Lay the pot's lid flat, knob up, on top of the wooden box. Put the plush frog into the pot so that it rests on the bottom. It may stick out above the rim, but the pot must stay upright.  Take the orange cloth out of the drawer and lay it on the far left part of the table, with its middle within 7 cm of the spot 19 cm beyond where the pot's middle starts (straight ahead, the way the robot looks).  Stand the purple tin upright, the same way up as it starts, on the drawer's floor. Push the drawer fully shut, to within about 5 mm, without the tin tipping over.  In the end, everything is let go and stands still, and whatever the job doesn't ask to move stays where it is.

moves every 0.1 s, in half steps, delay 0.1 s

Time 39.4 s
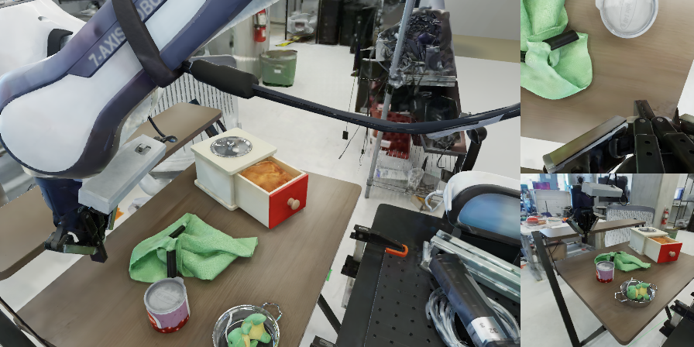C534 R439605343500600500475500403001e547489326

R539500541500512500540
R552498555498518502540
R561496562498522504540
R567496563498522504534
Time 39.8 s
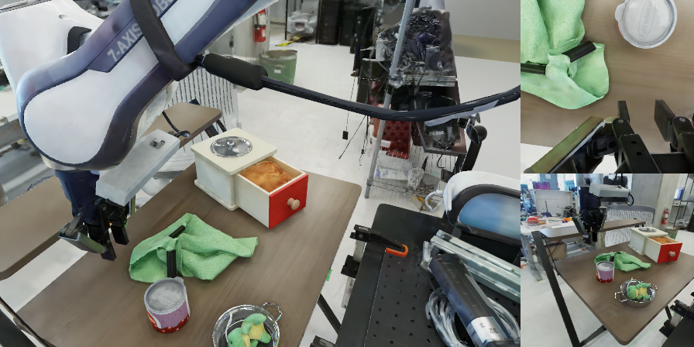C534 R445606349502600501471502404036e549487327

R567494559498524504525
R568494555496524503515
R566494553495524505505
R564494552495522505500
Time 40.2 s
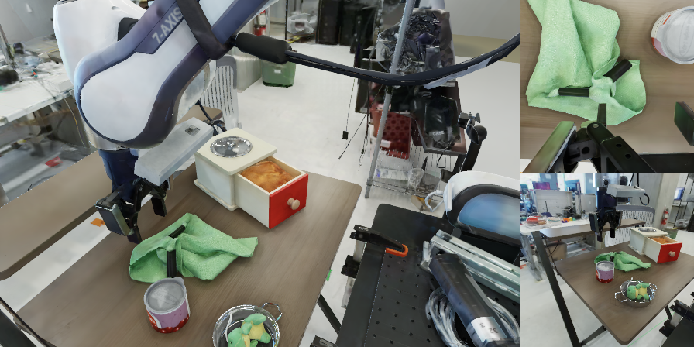C534 R455605360503600502461502408066e554482330

R564496554497522506500
R562496554497524506500
R562496554497524506500
R560496554497524506500
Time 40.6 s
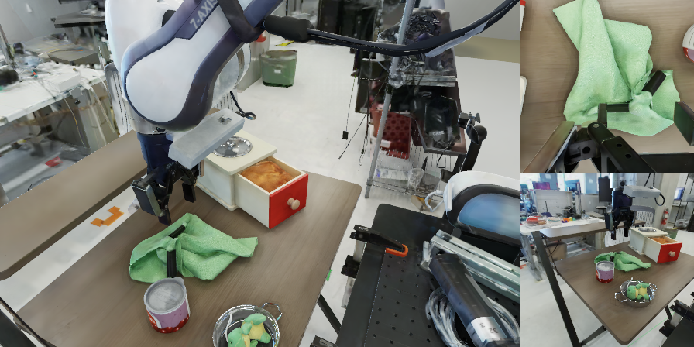C534 R466605370502600501451502413066e559477333

R560494554497522506500
R558494554497522506500
R557494556497522506500
R556494555499524506500
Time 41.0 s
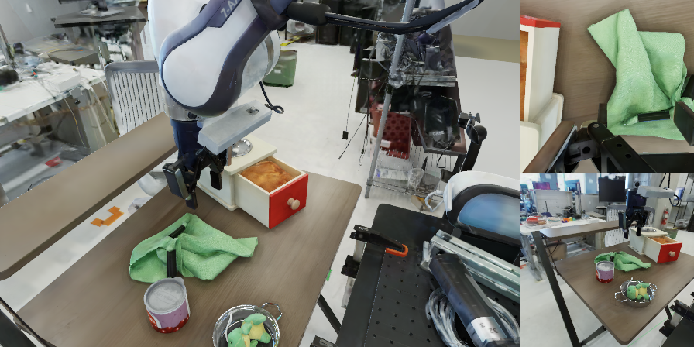C534 R476605380502600501442502419066e563474335

R555496557499524506500
R553496557499524506500
R553498557497522506500
R553498557499522506500
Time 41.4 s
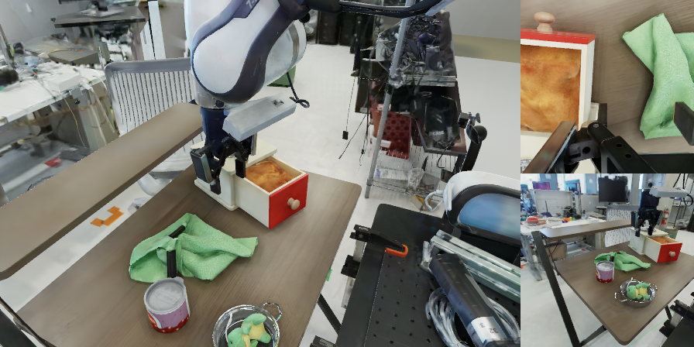C534 R487605390502600501433502426066e567471337

R553500559499516506500
R549502557499510506500
R531500538499506506500
R524502533
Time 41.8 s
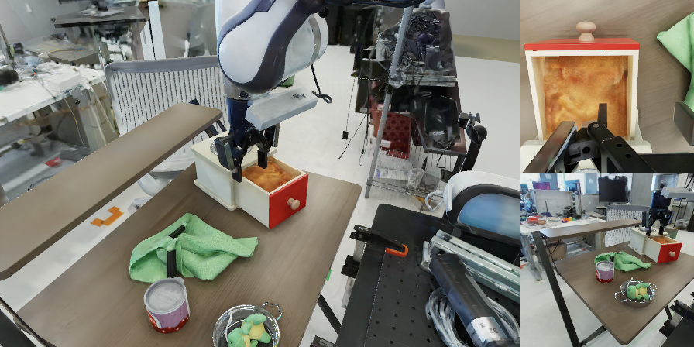C534 R497605399503600501427502432066e571470339

R517502528499498506500
R515502528497496506500
R509502523497496506500
R505502523499496506500
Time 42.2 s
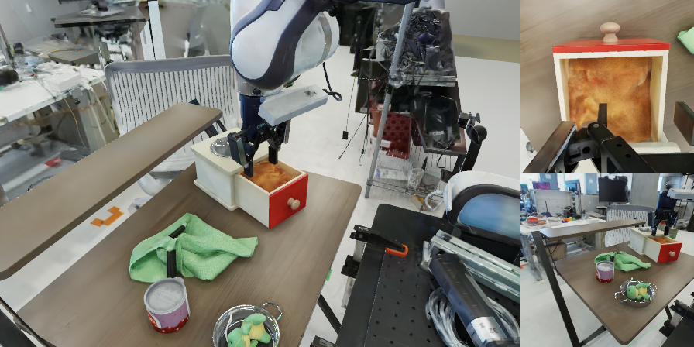C534 R502605404503600500426502433066e572470341

R504502519499496506500
R500502516499496506500
R500502516499496506500
R498500516499498506500
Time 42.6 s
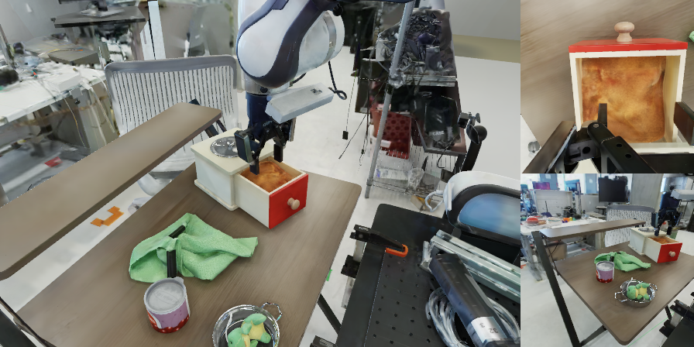C534 R504606406503600500426502433066e573470342

R498502516499498506500
R498502516499496506500
R495502511499496506500
R491500509499496506500
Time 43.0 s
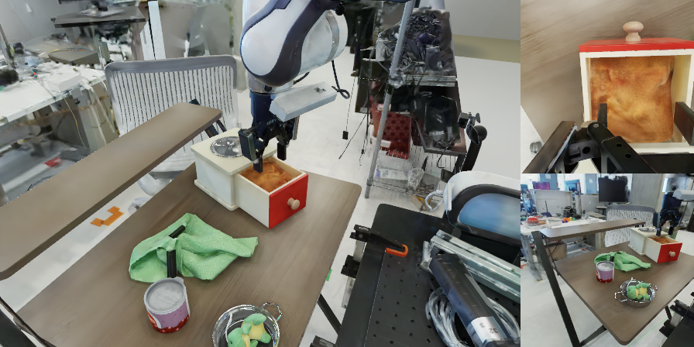C534 R506606408503600500426502433066e573470343

R487500506499496506500
R485500504499496506500
R485500504499496506500
R485500504499496506500
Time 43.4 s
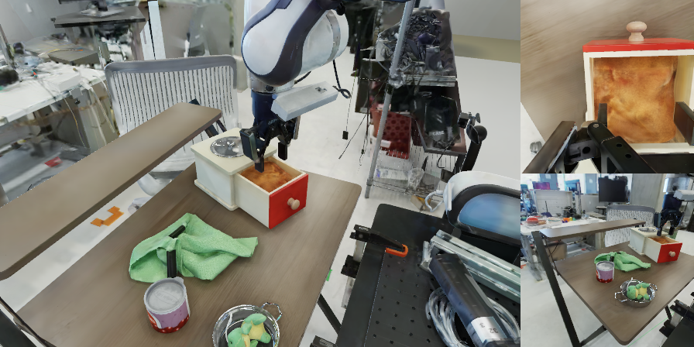C534 R506606408503600500426502433066e574470343

R487500504
R492502503
R494502501
R494502501
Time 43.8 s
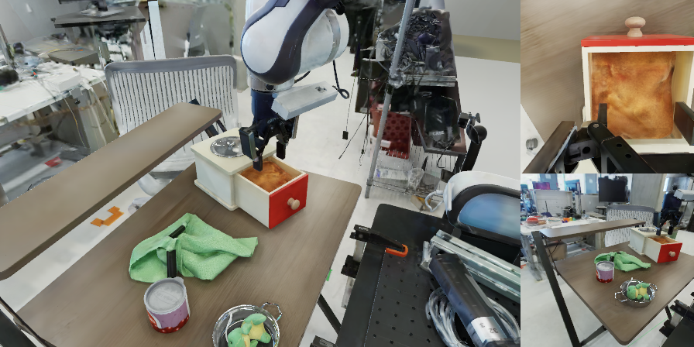C534 R505606409501600500427500432066e574470343

R494504499
R496504499
R496502501
R498502502
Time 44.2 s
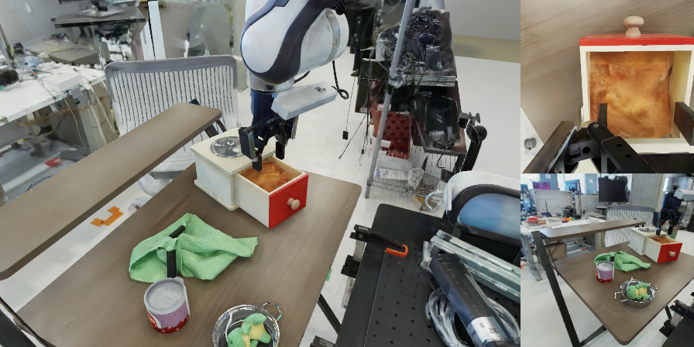C534 R505606409500600500427500431066e574470343

R498502504
R498502504
R498502502
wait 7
R500514500500502500510
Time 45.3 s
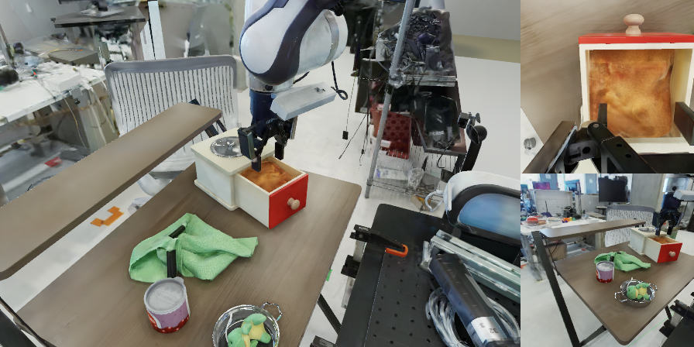C534 R505606409500600500427500431066e573470343

R498526502500502500510
R496542503500502500508
R493552505
R493542505
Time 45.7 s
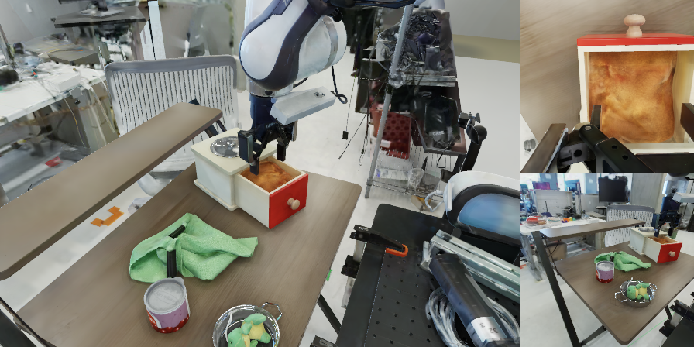C534 R505609409500600499427500432076e572472344

R493538505
R495530505
R498528504
R498526500
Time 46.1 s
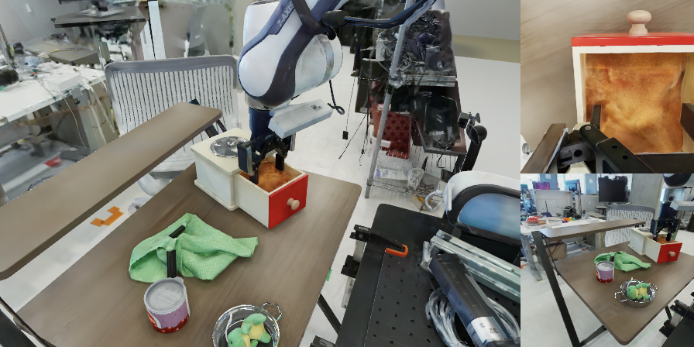C534 R504615409501600499427500432076e569475346

R498520500
R498518500
R500516500
R500516500
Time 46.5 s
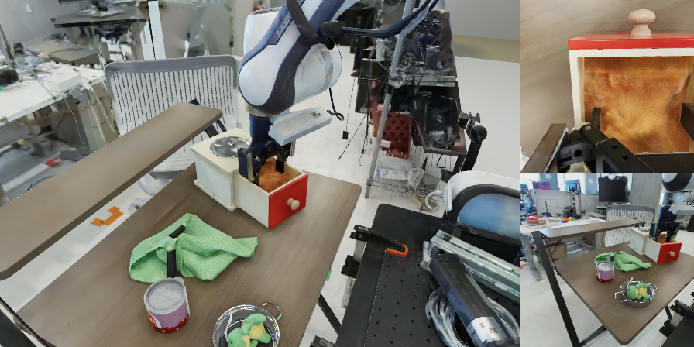C534 R504618409501600499427500432076e568476347

R500516498
R500518498
R500514498
R500510498
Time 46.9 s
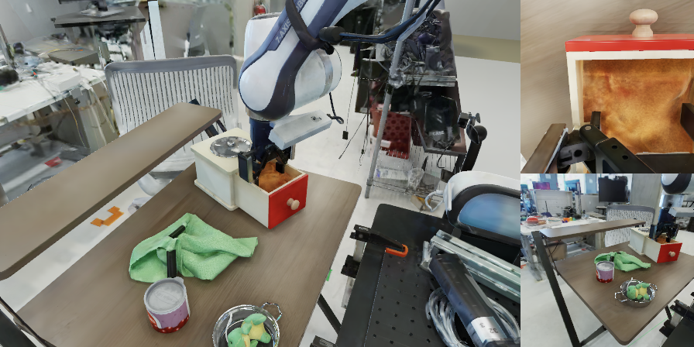C534 R505620409501600500427500432076e568477348

R500506500
hold
hold
hold
R500504498500498500460
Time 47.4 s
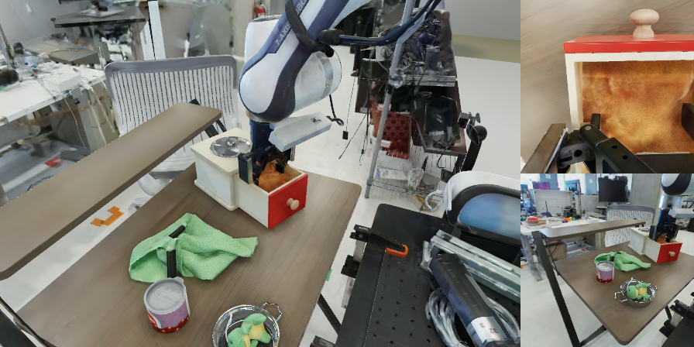C534 R504621409500600500426500432076e567478348

R500504498500498500460
R502504498500498500460
R502504498500498500460
R502504498500498500460
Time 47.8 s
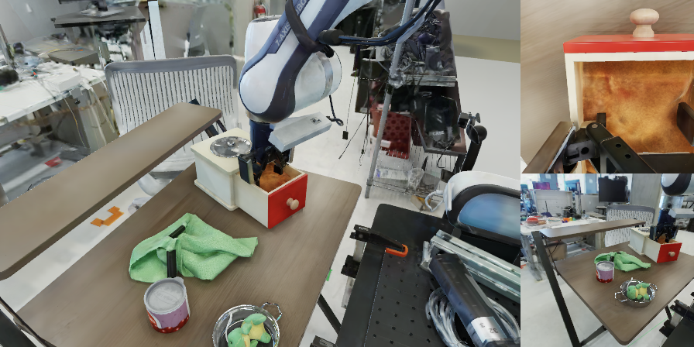C534 R504621409500600500427500432067e567478348

R500500500500500500460
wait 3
R505496495
R512494487
R516490482
R521488476
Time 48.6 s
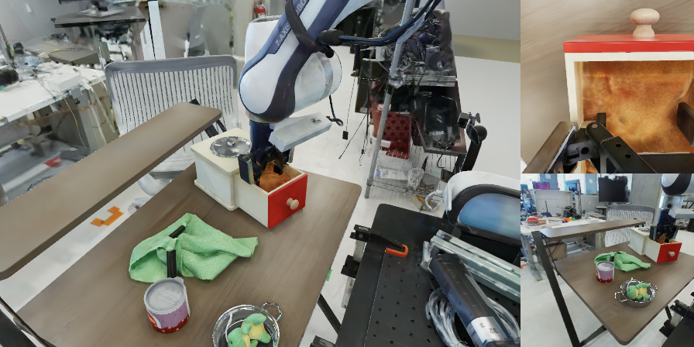C534 R504621409500600500427500432067e567478348

R523486475
R523486475
R523472477
R523460479
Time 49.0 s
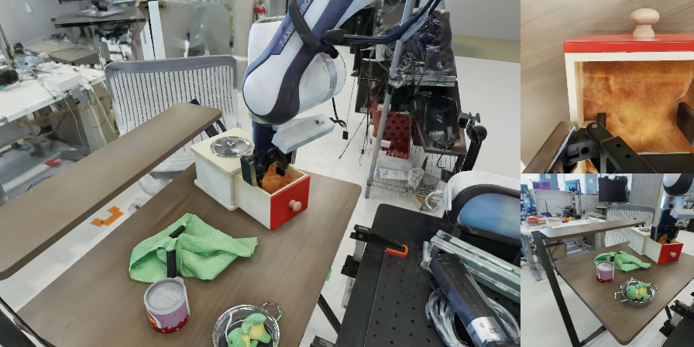C534 R506621408500600500427500432067e568477347

R521438480
R520420482
R518400484
R520388482
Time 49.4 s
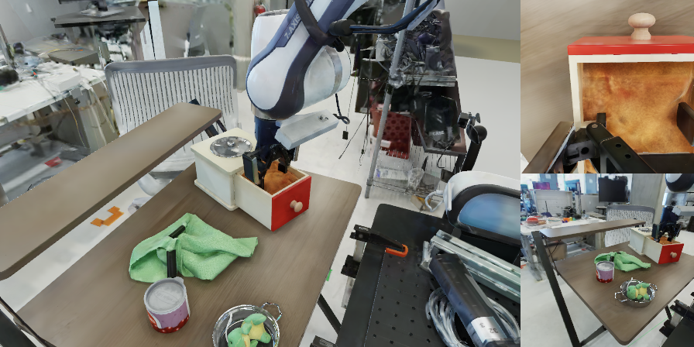C534 R506617407499600500427499432067e571474346

R522378485
R522374485
R518376482
R515378478501500494490
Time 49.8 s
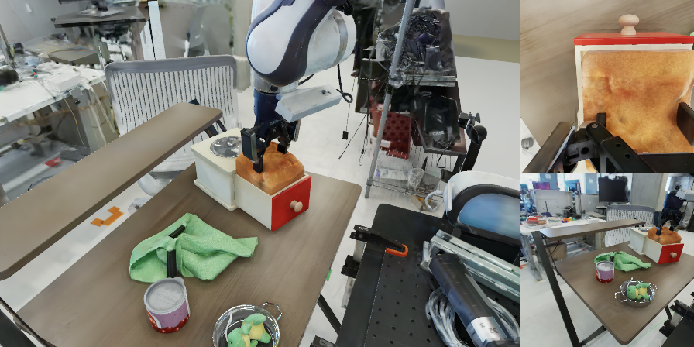C534 R505603406497600499427498432067e576468341

R499400462501494492490
R480420449503488492490
R465448439503486492490
R454468434503486492490
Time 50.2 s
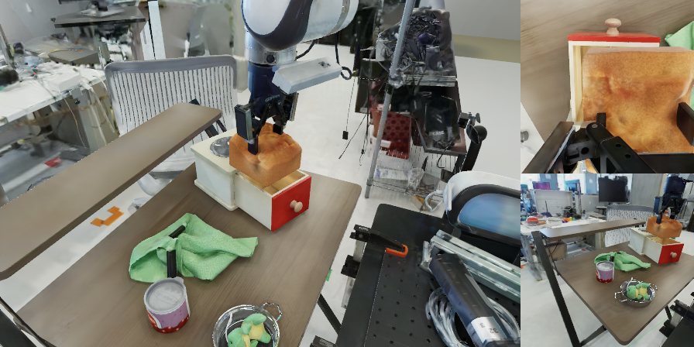C534 R502591401497600499430497428067e580463337

R450480435503486492490
R445484439503486492490
R443486442503486492490
R440490446503486492490
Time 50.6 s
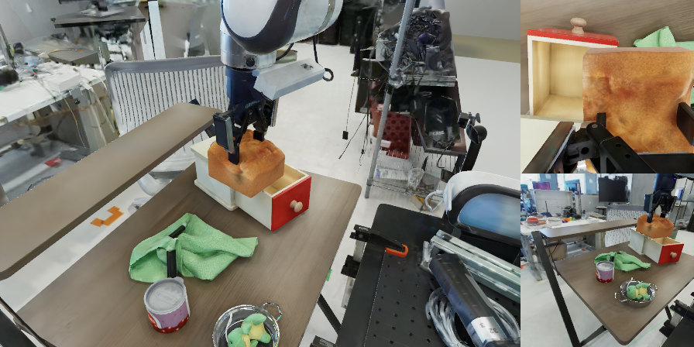C534 R493590390497600499438497422067e579463334

R438494448503486492490
R438496450503488492490
R438496452503488492490
R438498452505488493490
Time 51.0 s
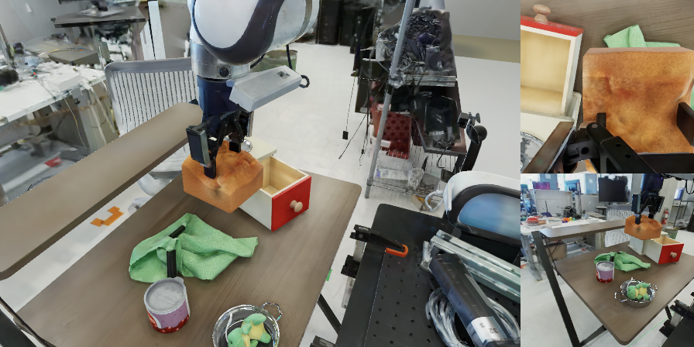C534 R483591380497600498445496417067e574465332

R436498452505486493490
R436500452505486493490
R434500451505486493490
R433502453505486493490
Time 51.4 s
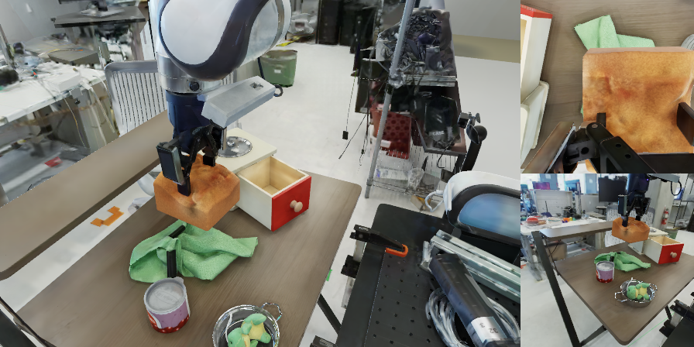C534 R472593371497600497453496412067e569468331

R433502453507486493490
R433504453507488493490
R433504453507488493490
R431504453507488493490
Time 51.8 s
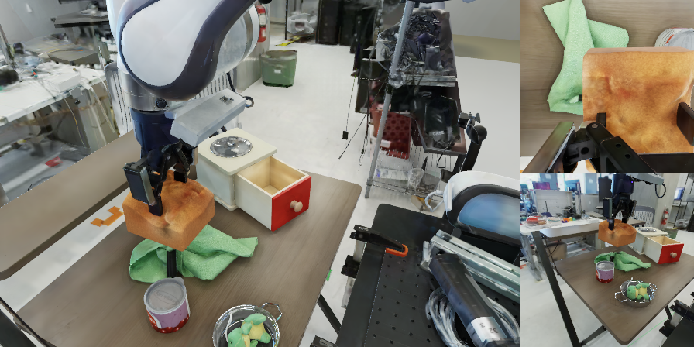C534 R462595361497600497461496408067e563472330

R431504455507486493490
R429504455507486493490
R429504457507486493490
R431506459507486493490
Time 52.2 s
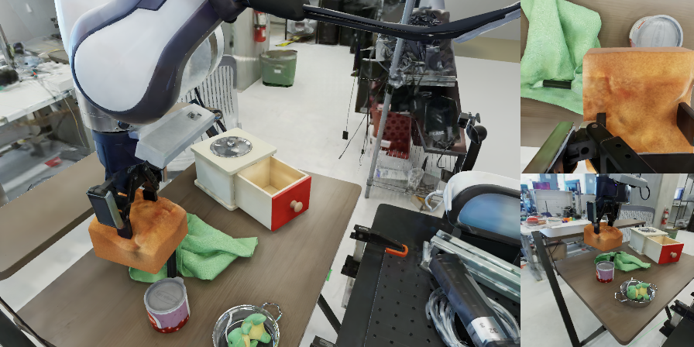C534 R452598352497600497469496405067e557477329

R449502475507490493490
R458506485507494493490
R465508492509496495490
R469508494509496495490
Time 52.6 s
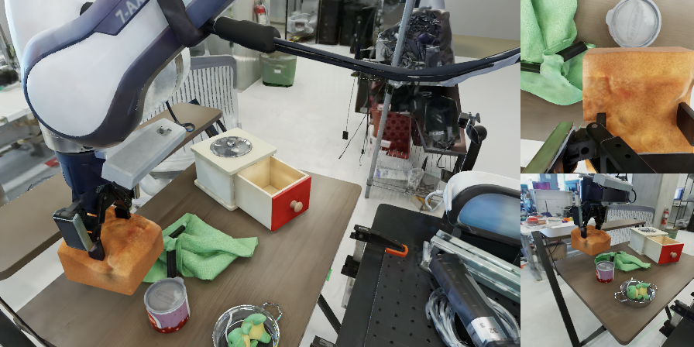C534 R444601345498600496475496403067e552483328

R474504497509498495490
R480502497509500495490
R484500502507500495490
R488498502509502493490
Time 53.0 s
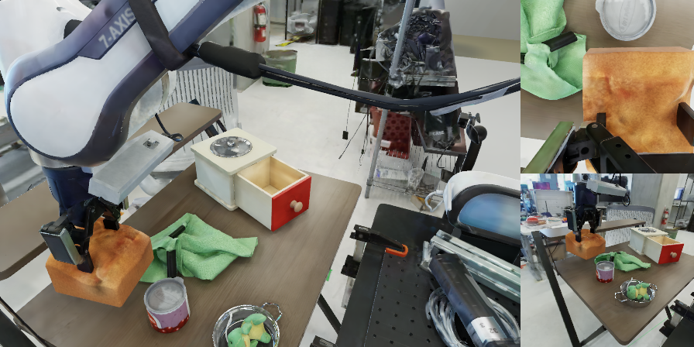C534 R440604342498600496477496403067e549487327

R489498505509502493490
R491496505509502493490
R491496505509502495490
R491498505509504495490
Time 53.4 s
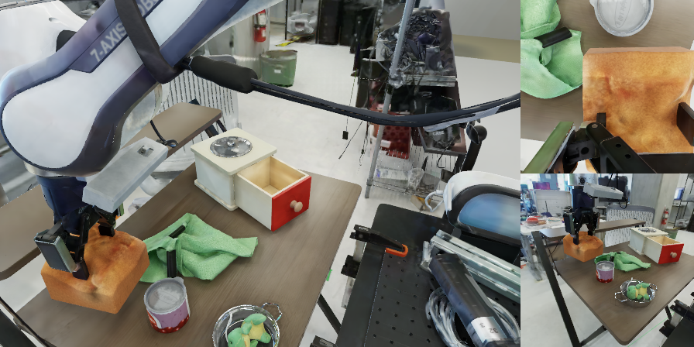C534 R439606341498600496477496403067e547490327

R495494507509504495490
R497490510509504495490
R497486510509504495490
R498482512509504495490
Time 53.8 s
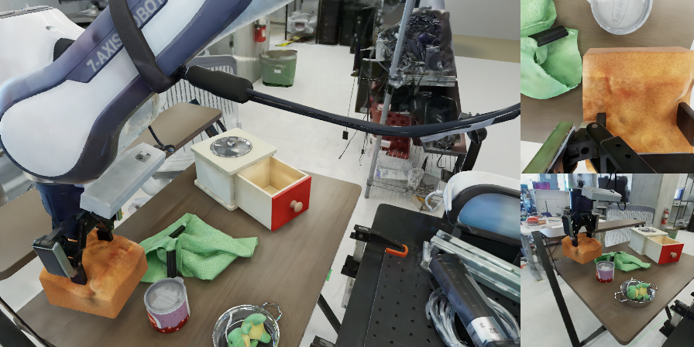C534 R438608341498600496477496403067e546491327

R499482510509504495490
R501482510509504495490
R501484508509502495490
R501490506506502497490
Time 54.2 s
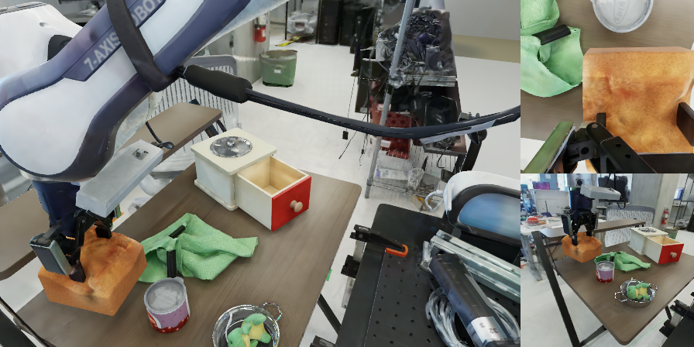C534 R437607341499600498476498403067e546491327

R503494506
R503498506
R503500504
R504500502
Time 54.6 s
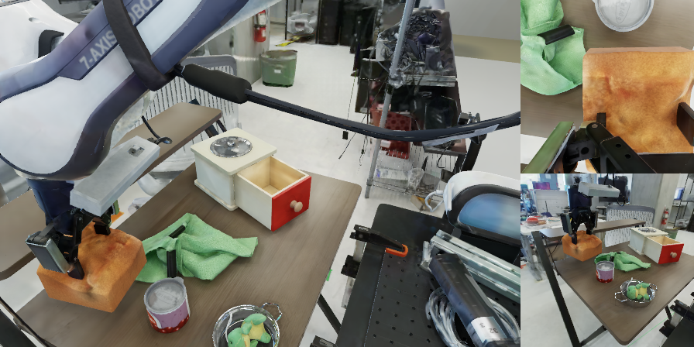C534 R437606342500600500476500403067e546491326

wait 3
R502514498
R502528498
R502552500
R500566500
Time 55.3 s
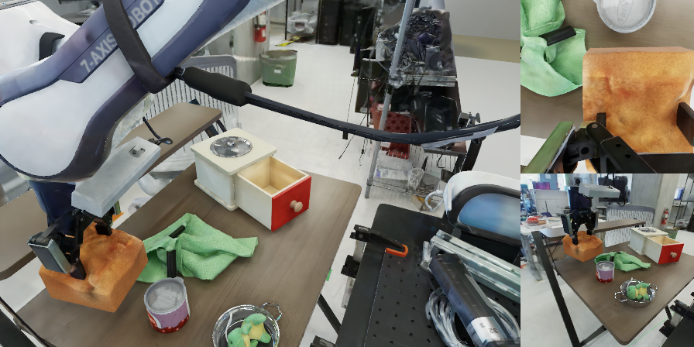C534 R438607342501600500476501403067e546492326

R496560501
R490556501
R488548500
R486542502499500506490
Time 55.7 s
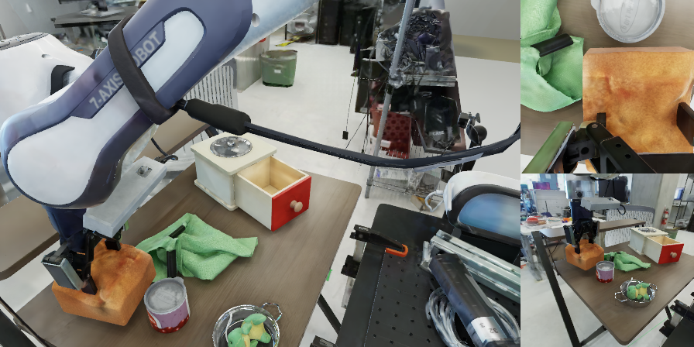C534 R440615342503600500476501403067e544495326

R486532502499500506490
R486528502499500506490
R484524502499500506490
R484524502501500506490
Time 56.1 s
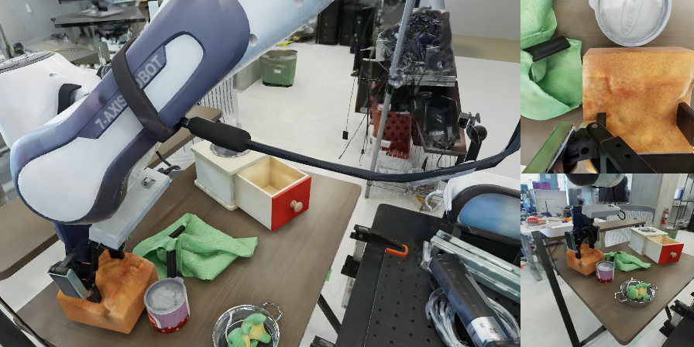C534 R440619342503600500476501403067e543497326

R484526502501500506490
R484522502501500506490
R484522502499500506490
R483520504499500506490
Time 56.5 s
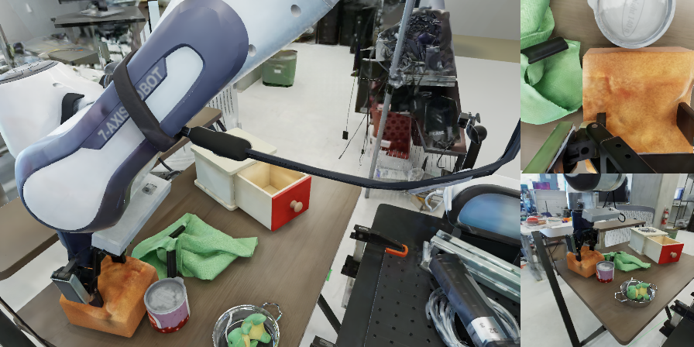C534 R440622342503600500476501403067e542498326

R483516504499500506490
R483514504499500506490
R484510502499500506490
R484508502501500508490
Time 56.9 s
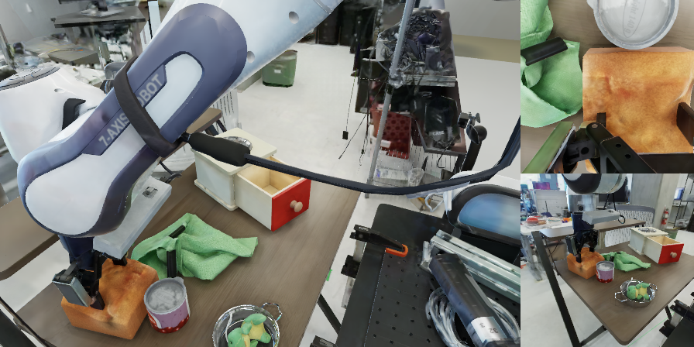C534 R440623342503600500476501403067e542499326

R484508502501500508490
R486508502499500506490
R490508501
R494506501
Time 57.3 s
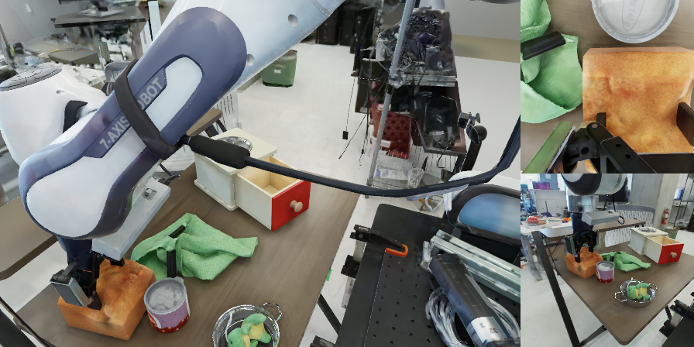C534 R439623342501600500476500403067e542500327

R494502501
R496500501
hold
hold
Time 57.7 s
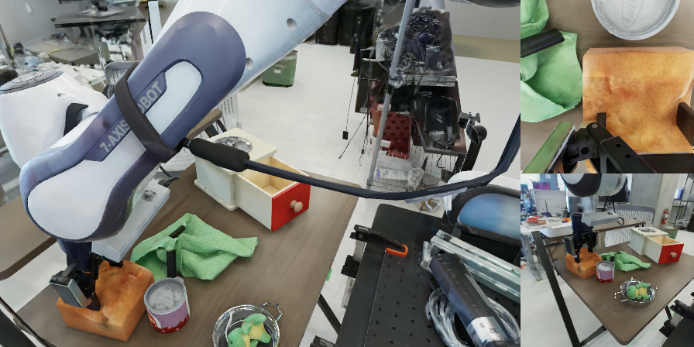C534 R438624342500600500476500403067e542500327

hold
hold
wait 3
R502500496500500500517
R502500496500500500517
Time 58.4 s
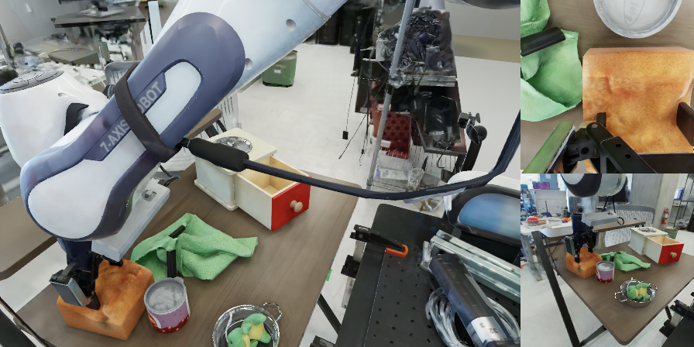C534 R438624342500600500476500403067e541501327

R501500496500500500517
R500500498500500500511
R500482498
R502464500
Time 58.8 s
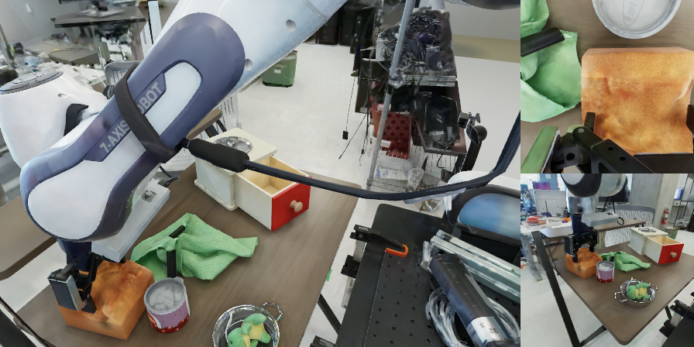C534 R438624342500600500476500403084e541500327

R502438500
R506416499
R518412498500496498500
R533416494499492496500
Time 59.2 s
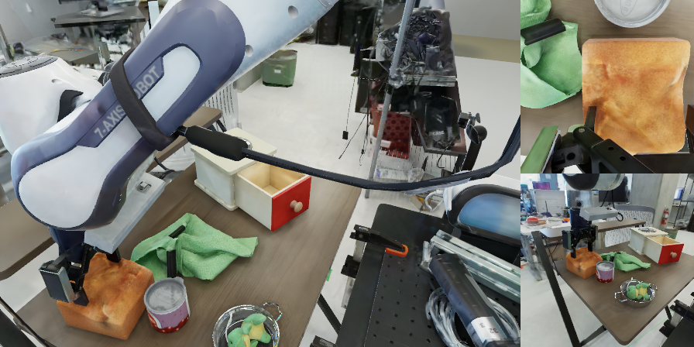C534 R436618342498600501476500403083e542498327

R553438493499476494500
R570458491499462494500
R586476491501450494500
R592484489501444494500
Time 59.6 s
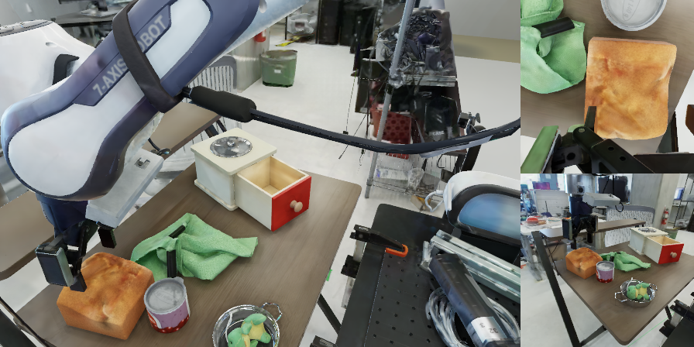C534 R438611341498600500487499401083e546492327

R592488489502442496500
R592488489502442498500
R588490489502448500500
R584492490502458500500
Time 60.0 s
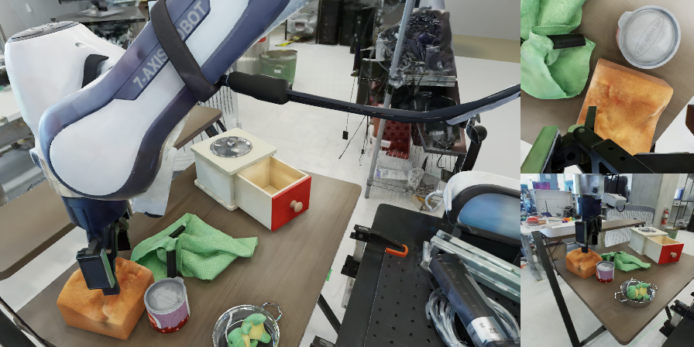C534 R448611340500600499514499401083e550486328

R573492493502468500500
R563494496502478500500
R553494497502486500500
R545494498502492500500
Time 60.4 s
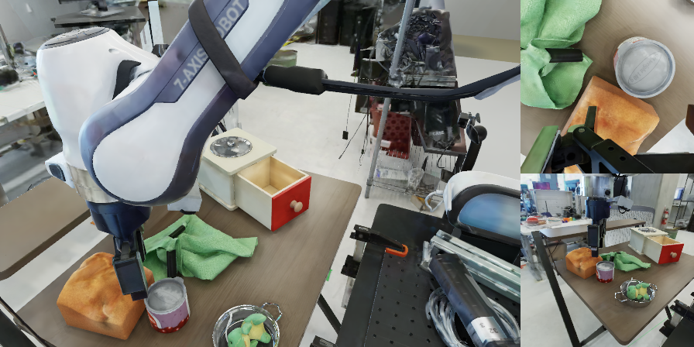C534 R455612339501600499528499404083e554482329

R540494499
R536494499
R534494500
R534496500
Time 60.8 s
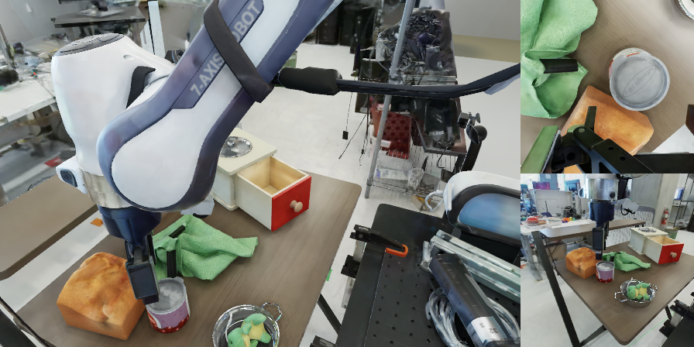C534 R459614338501600499530499404083e555480329

R530492502
R526490503
R522486503
R518484504
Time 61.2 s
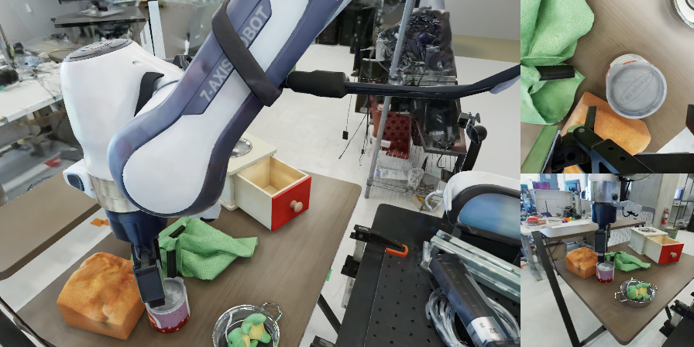C534 R461615338501600499530499405083e555480329

R518484504
R516486504
R512490502
R508496501
